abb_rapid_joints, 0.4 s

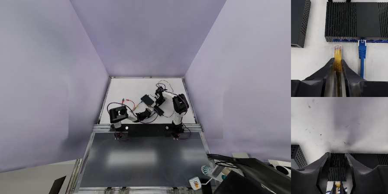R joints 25 107 69 -52 0 70, 270 -141 21, 0 0 -100, -71 -71 0, 22. L joints -73 100 30 41 -26 -13, 182 -51 29, 65 -63 -43, -70 -72 -1, 11. Camera -171 11 954, 52 0 -86, -1 -100 -1
T_ROB_R: MoveAbsJ [24.5,106.7,68.5,-52.1,0.0,70.3], vmax, fine, tool0;
T_ROB_R: g_MoveTo 22.2;
T_ROB_L: MoveAbsJ [-72.7,100.4,30.4,41.5,-25.6,-13.1], vmax, fine, tool0;
T_ROB_L: g_MoveTo 11.4;

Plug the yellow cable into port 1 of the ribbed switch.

T_ROB_R: MoveAbsJ [24.6,106.7,68.3,-51.7,0.0,70.3], vmax, fine, tool0;
T_ROB_R: g_MoveTo 21.7;
T_ROB_L: MoveAbsJ [-71.0,102.4,30.9,43.1,-22.7,-12.6], vmax, fine, tool0;
T_ROB_L: g_MoveTo 0.0;
